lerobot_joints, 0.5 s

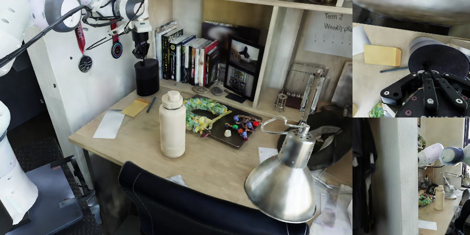R joints 27 46 5 -68 -4 114 88, 660 376 171, 1 0 -100, 84 54 1, 0. Camera 124 -683 683, 46 67 -58, 82 -57 0
{"j1.pos": 26.7, "j2.pos": 46.0, "j3.pos": 4.6, "j4.pos": -67.7, "j5.pos": -4.5, "j6.pos": 114.3, "j7.pos": 87.8, "grip.pos": 0}

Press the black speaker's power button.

{"j1.pos": 26.7, "j2.pos": 42.8, "j3.pos": 4.9, "j4.pos": -62.1, "j5.pos": -3.9, "j6.pos": 104.7, "j7.pos": 87.6, "grip.pos": 70}
